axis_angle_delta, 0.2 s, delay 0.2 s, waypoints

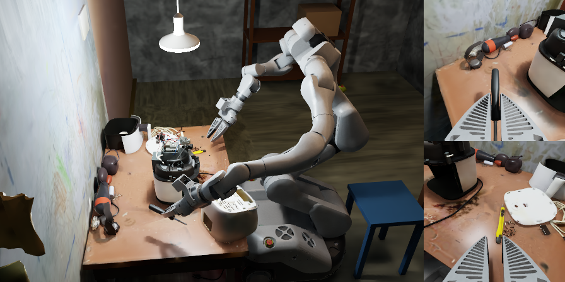R 393 -124 86, 61 25 -75, 44 -89 6, 29. L 625 423 117, 58 -40 -71, -59 -80 -3, 18. Camera 583 1626 1269, -9 -82 -56, -99 11 0

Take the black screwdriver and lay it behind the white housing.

right position: 0.2 -1.3 -2.2; rotation: 0.26 0.22 -0.94 10.3; gripper: 2.9
left position: 7.3 0.6 -5.5; rotation: -0.06 0.25 0.97 8.2; gripper: 0.0
